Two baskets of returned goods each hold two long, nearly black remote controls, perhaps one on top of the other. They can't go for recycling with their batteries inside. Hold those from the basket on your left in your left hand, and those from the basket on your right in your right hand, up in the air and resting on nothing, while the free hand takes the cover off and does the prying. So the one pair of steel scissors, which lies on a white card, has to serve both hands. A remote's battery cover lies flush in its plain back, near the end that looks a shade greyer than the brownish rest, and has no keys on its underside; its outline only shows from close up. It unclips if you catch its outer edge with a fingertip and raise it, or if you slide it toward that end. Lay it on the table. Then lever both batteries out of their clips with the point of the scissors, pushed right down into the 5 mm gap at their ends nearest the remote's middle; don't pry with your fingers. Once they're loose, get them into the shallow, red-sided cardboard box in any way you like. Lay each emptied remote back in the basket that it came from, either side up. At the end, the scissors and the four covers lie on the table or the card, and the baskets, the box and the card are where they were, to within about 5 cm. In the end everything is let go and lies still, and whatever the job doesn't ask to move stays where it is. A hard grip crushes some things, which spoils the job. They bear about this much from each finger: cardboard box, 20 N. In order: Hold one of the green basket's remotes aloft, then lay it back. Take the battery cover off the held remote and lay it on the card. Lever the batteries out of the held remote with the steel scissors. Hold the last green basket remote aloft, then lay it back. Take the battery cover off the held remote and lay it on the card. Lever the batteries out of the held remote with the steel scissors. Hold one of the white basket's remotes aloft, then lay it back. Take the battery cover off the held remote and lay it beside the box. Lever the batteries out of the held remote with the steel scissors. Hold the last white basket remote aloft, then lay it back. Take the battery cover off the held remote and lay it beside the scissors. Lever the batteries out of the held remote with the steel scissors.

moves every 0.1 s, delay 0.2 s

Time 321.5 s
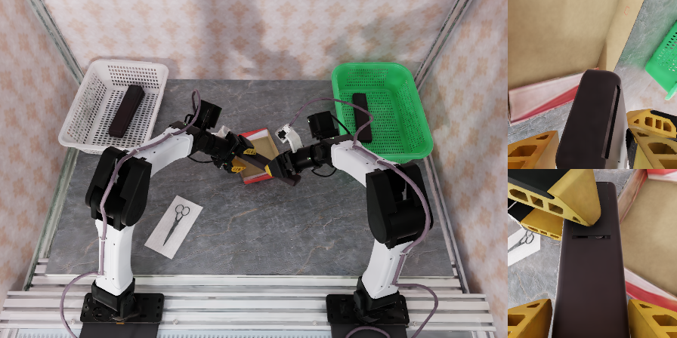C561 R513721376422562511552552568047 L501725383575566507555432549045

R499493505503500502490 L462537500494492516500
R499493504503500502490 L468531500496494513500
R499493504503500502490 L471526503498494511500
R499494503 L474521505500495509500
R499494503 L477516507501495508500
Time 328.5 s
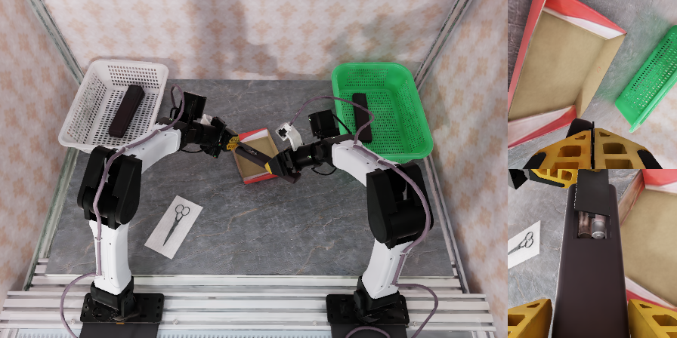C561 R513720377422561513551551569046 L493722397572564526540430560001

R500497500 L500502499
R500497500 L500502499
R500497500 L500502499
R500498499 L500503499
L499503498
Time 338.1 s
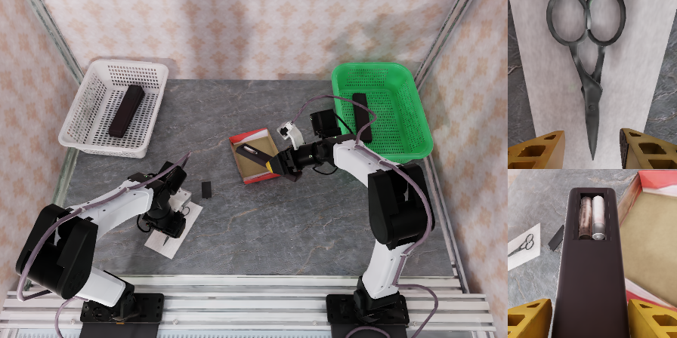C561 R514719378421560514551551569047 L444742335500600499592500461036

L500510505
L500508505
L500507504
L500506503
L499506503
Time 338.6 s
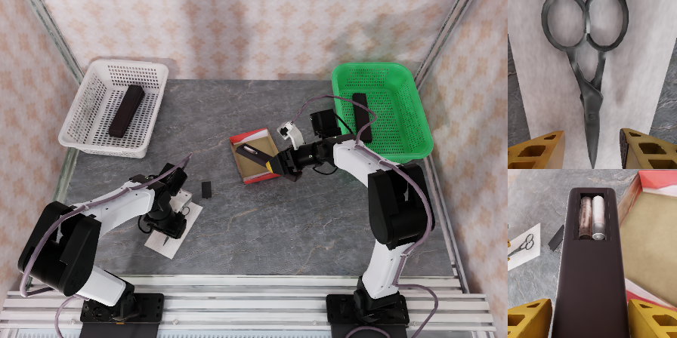C561 R514719378421560514551551569047 L445744335500600500592500460036

L499506503
L500505502
L500504502
L499503501
L499502500499500500464
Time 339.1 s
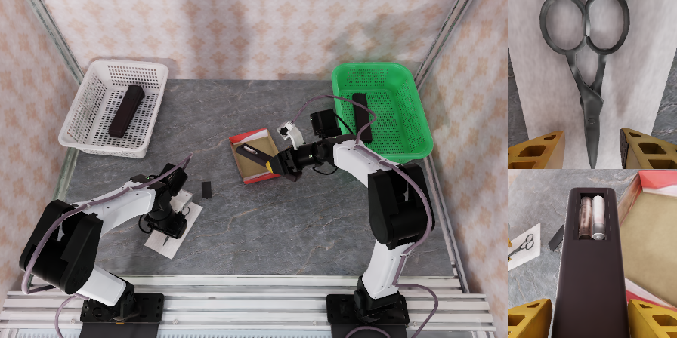C561 R514719378421560514551551569047 L445745335500600500592500460036

L499501500499500500464
L499502500499500500484
L499502500499499500491
L500502500499499500491
L500502500499499500491
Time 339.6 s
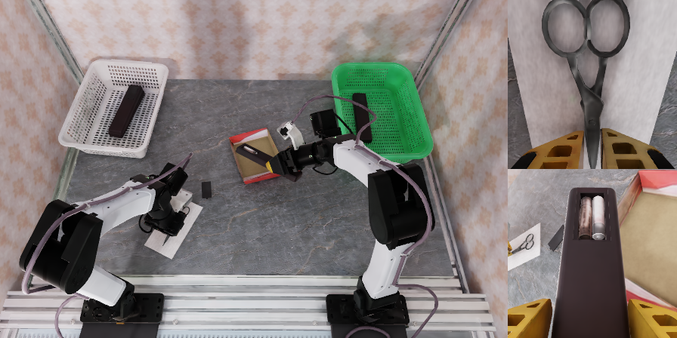C561 R514719378421560514551551569047 L445745336500600500592500460010

L500493500
L500484500
L502465502500499499491
L504447504501499498491
L513442512507498493491
L520447514511497490491
L525460515513497487491
L531466518514496484491
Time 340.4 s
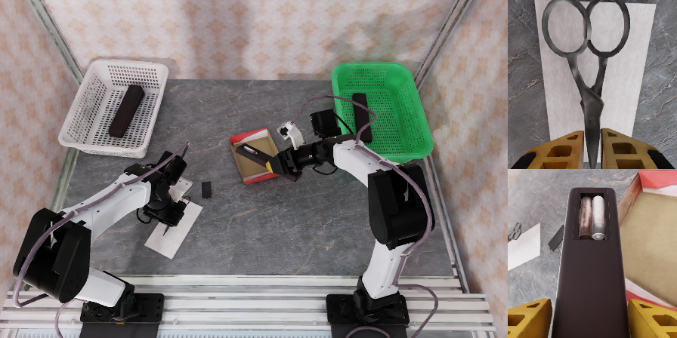C561 R514719378421560514551551569047 L447733341503600506592500460010

L529472516511497486491
L535469523515497483491
L540466530519496481491
L537467528518497482491
L539464531520497481491
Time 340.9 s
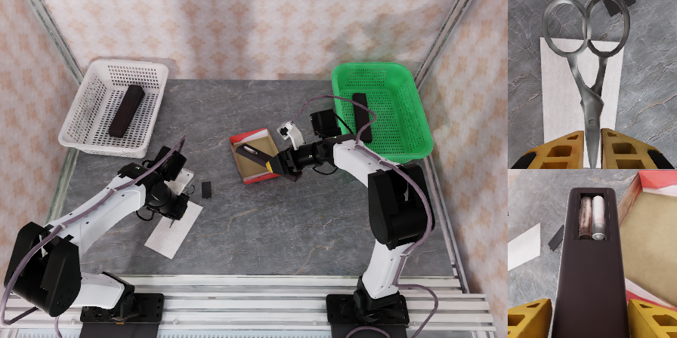C561 R514719378421560514551551569047 L452727344511598517593496463010

L541463533521497479491
L536466527518497482491
L538464529519497480491
L539463530520497479491
L534466525517498481491
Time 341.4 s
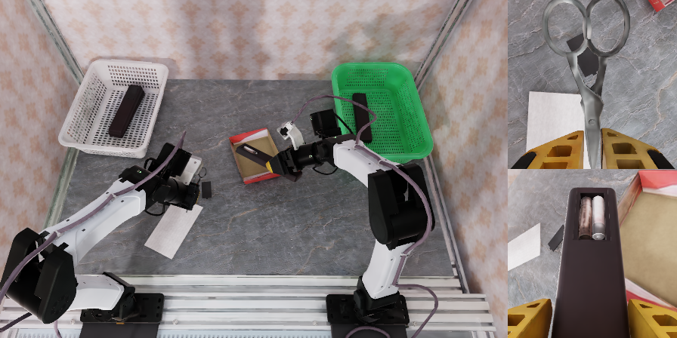C561 R514719378421560514551551569047 L462721353524591535593490464010

L537463527519498480491
L540459530521498479491
L536463525519499481491
L537460528521498480491
L538459531522497479491
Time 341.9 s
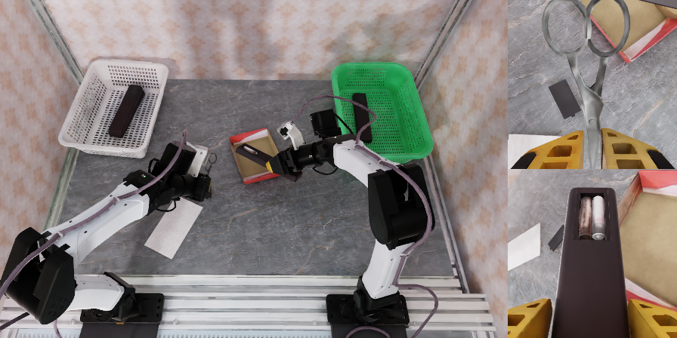C561 R514719378421560514551551569047 L472716361535580549591482464010

L533462527519498482491
L534460531520497481491
L535458533522496480491
L530462528519496482491
L533459528521497481491
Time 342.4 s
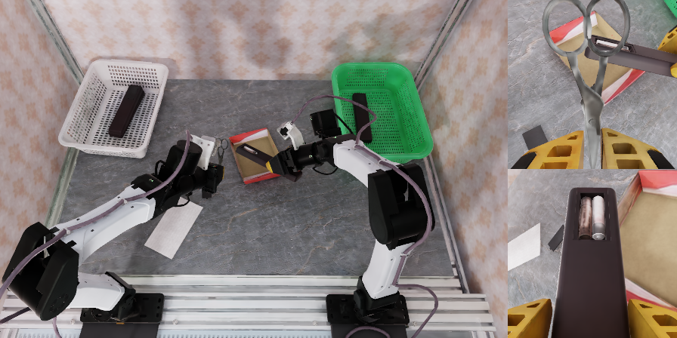C561 R514719378421560514551551569047 L483709370546562563588474461010

L534453531523496479491
L530456527521497481491
L531455527521497480491
L532451528523496478491
L533453528523496478491
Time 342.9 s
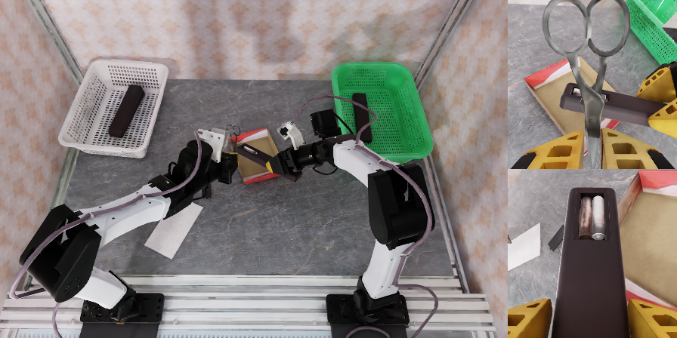C561 R514719378421560514551551569047 L492705378552545573586470458010

L532455526522497478491
L526457522520497479491
L522459519518497479491
L519464514515498481491
L517468511512498483491
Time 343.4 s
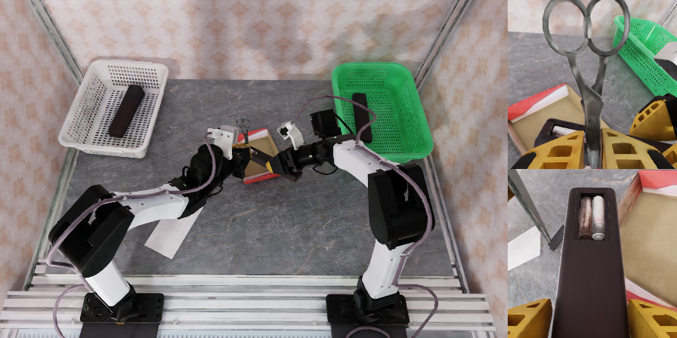C561 R514719378421560514551551569047 L499707385553531579584466457010

L515470508510499485491
R497499497 L513473506509499486491
R495498495499497501490 L513475505508500487491
R494498494499497502490 L513477504508500487491
R494497493499497502490 L513479503507500488491
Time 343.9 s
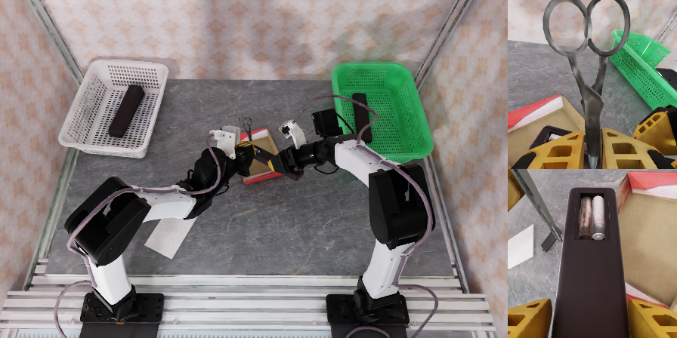C561 R515720380423562517555549568047 L502708388553524581582463457010

R493496493499496503490 L512478503507501488491
R492495492499496504490 L512479502506501489491
R491494491499495504490 L512481502506501489491
R491494491499495504490 L512480501506501490491
R490494491499495504490 L511480501506501490491
